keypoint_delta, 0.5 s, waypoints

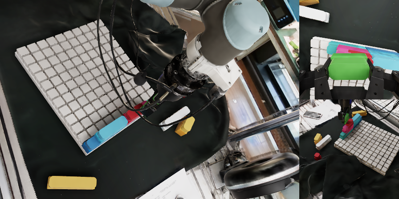R 274 601 285, 0 100 -1, -63 -1 -78, 63. Camera 768, 37 83 42, 91 -41 0

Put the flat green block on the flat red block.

R470514489481499465519500538
